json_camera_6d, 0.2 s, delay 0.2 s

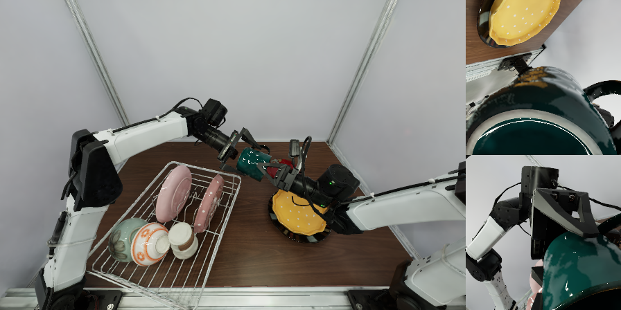R 83 33 492, -88 -43 22, 18 13 98, 5. L 53 16 529, 85 52 -2, 52 -85 11, 92. Camera 582, 0 -77 -63
{"right": {"position": [0.083, 0.033, 0.492], "rotation": [0.448, -0.894, 0.034, 0.180, 0.128, 0.975], "gripper": 0.005}, "left": {"position": [0.053, 0.016, 0.529], "rotation": [-0.041, 0.106, 0.994, 0.521, -0.846, 0.112], "gripper": 0.092}}

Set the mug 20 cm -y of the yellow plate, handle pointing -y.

{"right": {"position": [0.086, 0.025, 0.481], "rotation": [0.480, -0.874, 0.071, 0.127, 0.149, 0.981], "gripper": 0.000}, "left": {"position": [0.029, 0.000, 0.527], "rotation": [0.000, 0.005, 1.000, 0.518, -0.855, 0.004], "gripper": 0.093}}
